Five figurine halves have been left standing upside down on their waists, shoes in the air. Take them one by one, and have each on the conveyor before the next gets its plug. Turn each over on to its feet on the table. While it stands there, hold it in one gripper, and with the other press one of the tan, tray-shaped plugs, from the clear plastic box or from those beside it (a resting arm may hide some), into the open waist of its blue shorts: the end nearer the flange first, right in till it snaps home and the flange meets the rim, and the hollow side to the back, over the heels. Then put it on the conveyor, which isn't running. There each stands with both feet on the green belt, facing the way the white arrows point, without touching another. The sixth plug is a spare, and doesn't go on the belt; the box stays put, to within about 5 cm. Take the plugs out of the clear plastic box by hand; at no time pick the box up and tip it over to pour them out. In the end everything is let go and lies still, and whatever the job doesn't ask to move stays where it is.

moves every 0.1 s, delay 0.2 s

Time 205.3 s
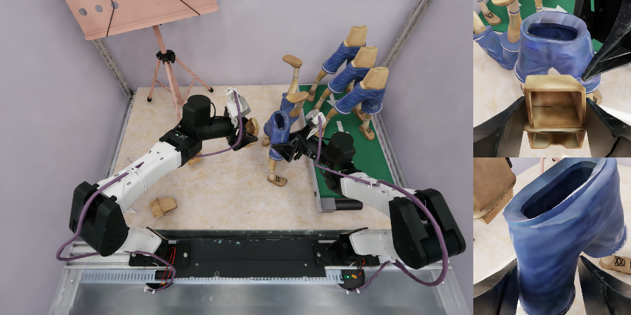C560 R526663361419502559557526578059 L509643360592518534533506406057

L532410504514516463490
L532427503512516467490
L529453502509514474490
L525472500507511479490
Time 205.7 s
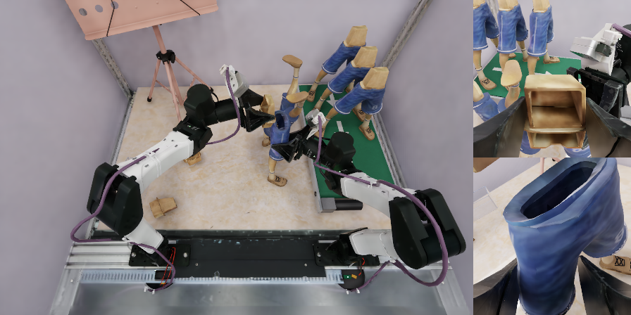C560 R526663361419502559557526578059 L520626366596486523523501403057

L515487495506508485490
L507494495506504488490
L501492495505502491490
L499494495504501493490
